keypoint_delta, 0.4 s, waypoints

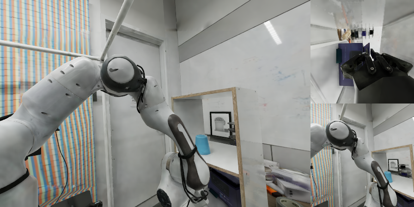R 265 350 625, 75 10 66, 11 -99 2, 16. Camera 247, 0 -4 100, 100 7 0

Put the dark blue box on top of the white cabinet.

R518498506506495494504504495
